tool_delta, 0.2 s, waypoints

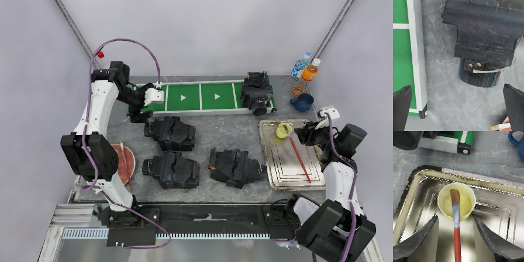R 399 701 410, -24 34 91, 97 1 25, 33. L -221 666 481, 51 85 16, 4 16 -99, 84. Camera 853, -3 87 50, 100 3 0

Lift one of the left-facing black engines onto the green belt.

R500500500500500500501 L500523534480503510501
